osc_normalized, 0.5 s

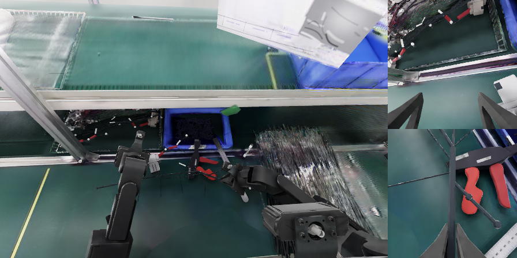R 323 -26 102, 26 59 -77, 92 -40 0, 9. L 417 333 184, 67 25 -70, -6 -92 -39, 64. Camera 69 159 814, 59 -9 -80, -8 -100 6

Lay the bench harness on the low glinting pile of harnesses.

[-0.031, -0.446, 0.032, 0.000, 0.000, 0.000, 0.95, 0.232, 0.088, 0.005, 0.458, 0.042, -0.354, -0.31]
